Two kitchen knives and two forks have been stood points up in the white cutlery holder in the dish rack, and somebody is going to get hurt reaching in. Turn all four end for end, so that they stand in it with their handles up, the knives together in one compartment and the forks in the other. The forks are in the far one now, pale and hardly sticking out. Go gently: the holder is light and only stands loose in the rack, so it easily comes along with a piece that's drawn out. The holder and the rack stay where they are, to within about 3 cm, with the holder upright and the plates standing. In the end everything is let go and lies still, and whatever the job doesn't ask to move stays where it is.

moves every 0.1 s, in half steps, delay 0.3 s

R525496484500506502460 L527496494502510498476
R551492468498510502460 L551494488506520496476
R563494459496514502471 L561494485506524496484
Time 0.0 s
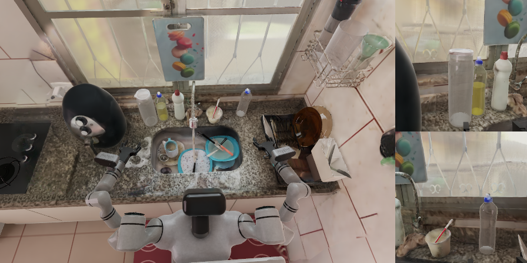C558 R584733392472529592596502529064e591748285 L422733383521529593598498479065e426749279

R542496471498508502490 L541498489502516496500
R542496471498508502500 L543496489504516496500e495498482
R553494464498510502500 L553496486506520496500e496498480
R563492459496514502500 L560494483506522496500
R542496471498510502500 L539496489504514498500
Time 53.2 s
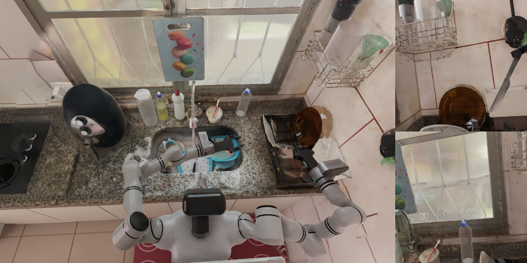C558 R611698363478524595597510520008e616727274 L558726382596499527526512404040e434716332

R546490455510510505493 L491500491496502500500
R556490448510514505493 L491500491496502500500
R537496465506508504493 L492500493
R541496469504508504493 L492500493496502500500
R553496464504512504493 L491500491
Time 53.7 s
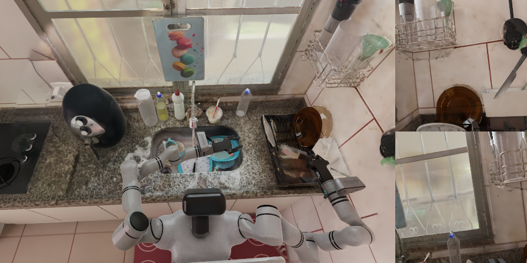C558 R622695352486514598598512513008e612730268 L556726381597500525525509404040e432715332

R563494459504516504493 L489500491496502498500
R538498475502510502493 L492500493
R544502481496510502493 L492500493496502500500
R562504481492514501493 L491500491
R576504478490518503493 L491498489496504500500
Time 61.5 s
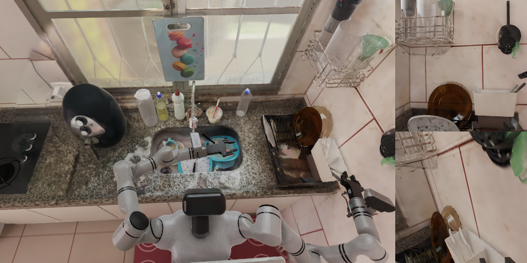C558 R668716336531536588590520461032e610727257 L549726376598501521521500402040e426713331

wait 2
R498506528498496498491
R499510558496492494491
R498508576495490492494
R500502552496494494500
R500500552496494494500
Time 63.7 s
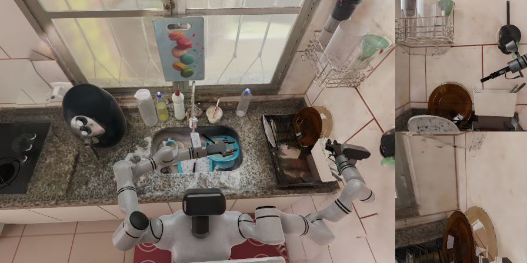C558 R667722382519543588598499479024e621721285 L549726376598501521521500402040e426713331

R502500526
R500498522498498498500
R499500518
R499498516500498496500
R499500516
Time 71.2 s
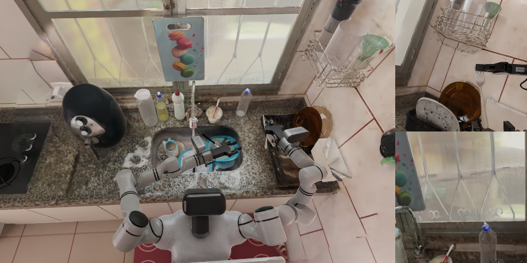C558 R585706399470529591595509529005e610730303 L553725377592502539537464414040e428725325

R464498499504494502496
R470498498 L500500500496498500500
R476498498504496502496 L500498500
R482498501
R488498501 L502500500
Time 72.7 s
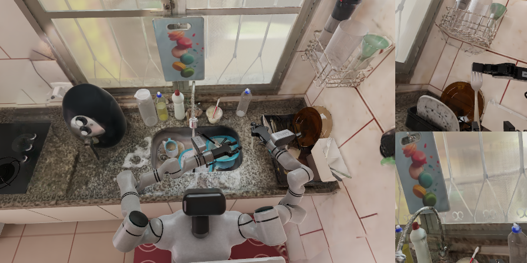C558 R569707397460524589592512538005e604736304 L553725377591502541538460417040e430726325

hold
L525498516
L552496532
L567492535
L549492518
L543494513502502500500
L543496519
L543496517
L535494511
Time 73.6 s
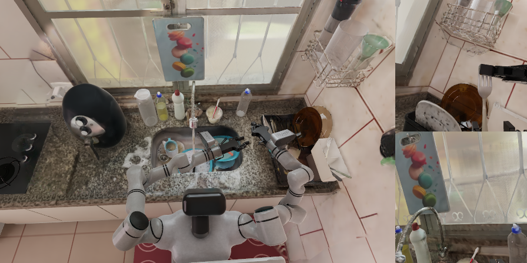C558 R569707397460524589592512538005e604736304 L564725384591502541539460417040e440724329

L529496508
L523496508
L520498506
L514498503
L512498503
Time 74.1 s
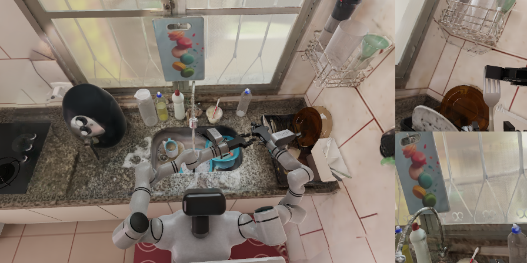C558 R569707397460524589592512538005e604736304 L572725388591503541539461417040e449721332

L514498505
L516498505
L514498501
L508498499500500500460
L504498500500500500460
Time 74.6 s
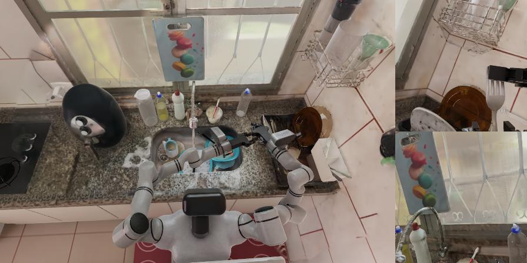C558 R569707397460524589592512538005e604736304 L575725390591503541539461417040e452719333

L502498500500500500473
L500500500500500500493
L500500500500500500493
L500500500500500500493
hold
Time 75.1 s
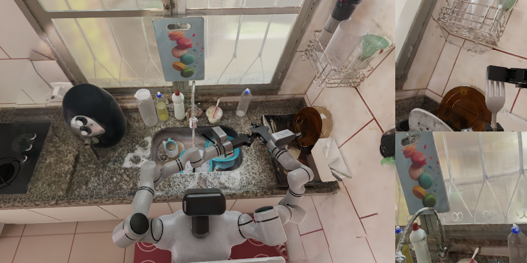C558 R569707397460524589592512538005e604736304 L576724390591502541539461417008e454719333

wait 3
R500500500500500500540
R500500498500500500540
R500470504500500500532
R499440510500500500512
R497432512
R500462500500500494500 L500500500539500517493
R501488490497500492500 L500500500576502534493
R501498486495498492500 L500500498587502541493
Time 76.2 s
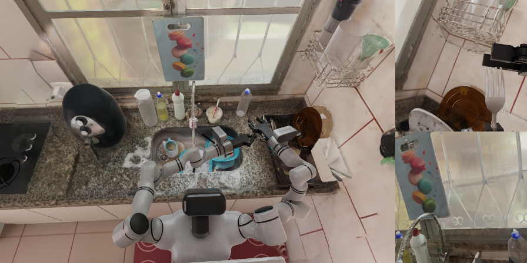C558 R569700399461524589592514537043e607731308 L576724390591502541539461417008e454719333

R501496486495498492500 L500498500589502541493
R503498488492498493500 L500498500589502539493
R503498488494498494500 L500500500589504539493
R505498486494500494500 L500502500589504541493
R503498486495500492500 L498500502589502541493
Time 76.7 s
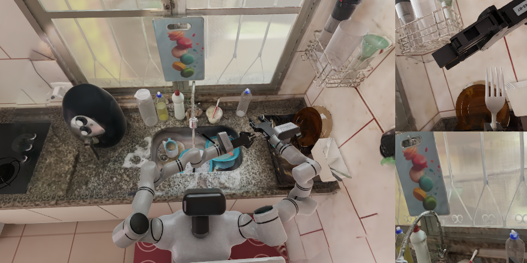C558 R570698396462530587592510537044e612723311 L577724390591502542538535415008e454720332

R503496486495498492500 L498498502589502539493
R503498486495498492500 L498498502589502539493
R503498488492498493500 L500502500587502539493
R503498488492498493500 L500500500589502539493
R503496486495498492500 L500502500589502541493
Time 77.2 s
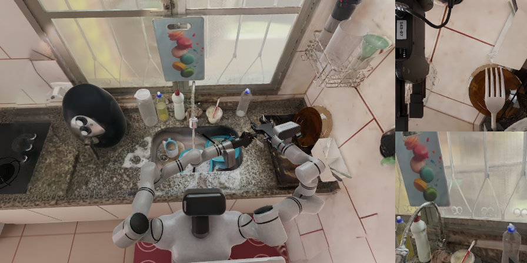C558 R571698393463537585592506538044e615717311 L577724390591502541510596473008e454721332

R503498486495498492500 L500502500587502541493
R503498486494500494500 L500500500589502539493e507518489
R503498486494500494500 L500498502589502539493e509524483
R503498486495498492500 L500508500589502541493
R503498488494498494500 L500504498589502541493
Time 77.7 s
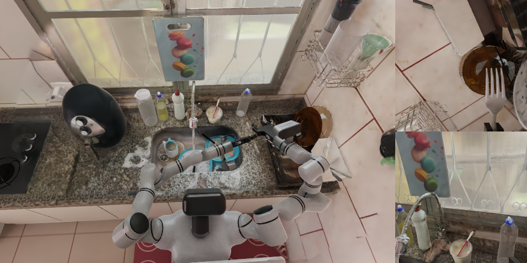C558 R572698390464544582592503538044e618710312 L577724389591502541475582552008e455723331

R503500488494498494500 L500504500585502541493
R503500488492500493500 L500500498587504541493
R498520498496500496500 L500498500550502522493
R495534508 L500502500510500505493
R495532508
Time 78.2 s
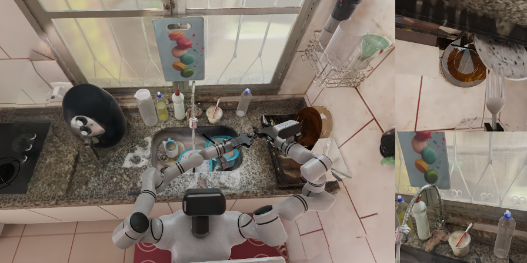C558 R573698387466550580592500539044e620705312 L577725390591503541459503591008e457727328

R495524508
R495524508
R495526508
R498520506 Le493488509
R498514504 Le491486511
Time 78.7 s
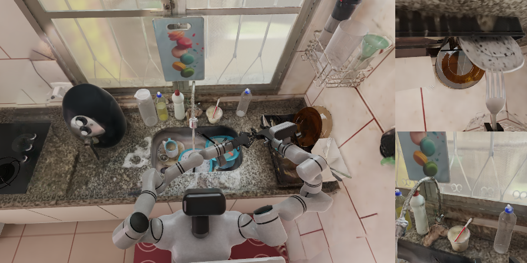C558 R572704388467551579592499539044e619709311 L577725390591503541460489591008e457727328

R498514504
R498514504
R498514504
R498514506
R498508504500500498460
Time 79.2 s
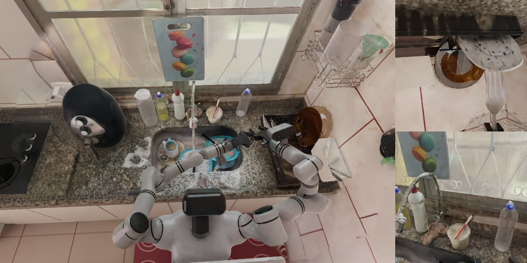C558 R572709389467551579592499539044e617713310 L577724390591503541460489591008e456726329

R498502500500500500460
R500500500500500500469
R500500500500500500489
hold
hold
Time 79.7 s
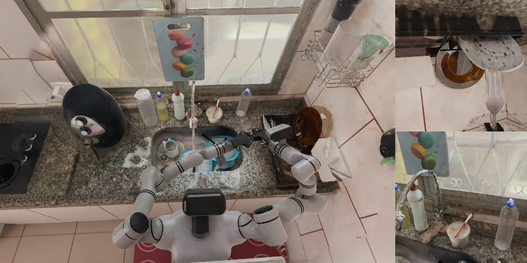C558 R571711390467552579592499539007e617715310 L577725390591503541460489591008e456726329

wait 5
L500500498500500500533
L498500498500500500533
R502498500 L471500486500502500527
R504496500498500498499 L444500475498502498508
R506496498 L437502483
R530486498496508494499 L454502492e447484506
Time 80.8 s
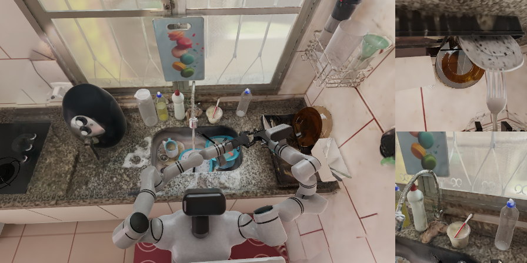C558 R571711390467552579592499539002e617714310 L576724388592503540460489591036e454725329

R556476498493516489499 L468500493500502500500e471510492
R570466502493518485499 L474500494e484534477
R546474500497510490499 L485506491494504498500
R546476500495512490499 L491508487
R558474501493514487499 L489506489494504498500e493512489
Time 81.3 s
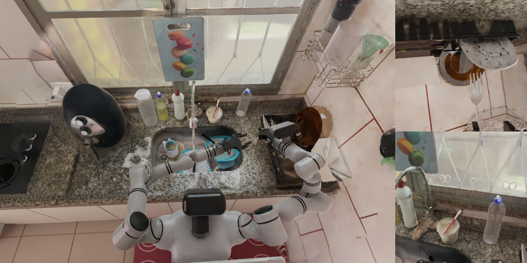C558 R579708390476557579595496532002e619708311 L565724385592502539461489592040e442723330

R570466502493518485499 L487504487496506500500
R546478502495512490499 L488502495494504498500
R548480506497512490499 L490502495496504498500
R559482509495514488499 L491506489496506498500
R571476512495516488499 L487504489496506498500
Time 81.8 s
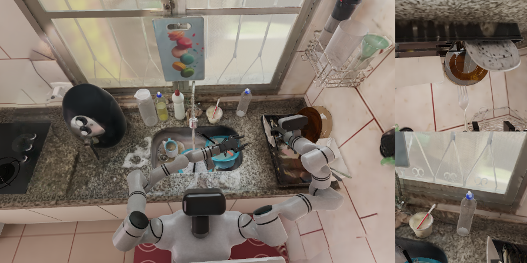C558 R594702390491563577597488521002e622695310 L562724382593502536465491593040e440729326

R546482508497510492499e505464488 L491504491494504500500e490500497
R547484512497512492499e503466490 L492504493
R561486517495514488499 L489502491498504500500
R571480522497516486499 L485504491496506498500
R545482516499510492499 L490504495
